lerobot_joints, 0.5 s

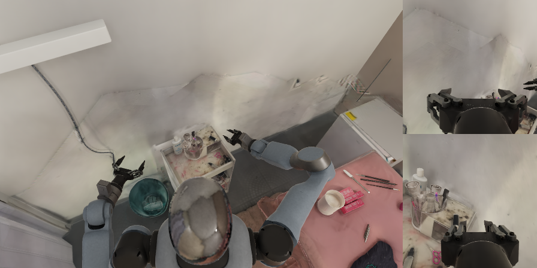R joints -154 -50 80 74 73 14 2, 689 -149 214, 69 52 -50, 71 -62 33, 39. L joints 96 -63 -71 -135 -41 35 24, 418 317 427, 92 -28 -27, -28 -96 3, 103. Camera -101 -11 1398, 55 1 -83, -2 -100 -2
{"right_j1.pos": -154.4, "right_j2.pos": -49.6, "right_j3.pos": 79.8, "right_j4.pos": 74.4, "right_j5.pos": 72.8, "right_j6.pos": 14.4, "right_j7.pos": 2.4, "right_grip.pos": 38, "left_j1.pos": 96.3, "left_j2.pos": -62.9, "left_j3.pos": -71.0, "left_j4.pos": -135.3, "left_j5.pos": -40.6, "left_j6.pos": 35.4, "left_j7.pos": 24.1, "left_grip.pos": 100}

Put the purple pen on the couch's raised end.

{"right_j1.pos": -156.6, "right_j2.pos": -64.8, "right_j3.pos": 76.0, "right_j4.pos": 73.1, "right_j5.pos": 84.9, "right_j6.pos": 17.2, "right_j7.pos": 6.0, "right_grip.pos": 39, "left_j1.pos": 96.3, "left_j2.pos": -62.9, "left_j3.pos": -71.0, "left_j4.pos": -135.3, "left_j5.pos": -40.6, "left_j6.pos": 35.4, "left_j7.pos": 24.1, "left_grip.pos": 100}
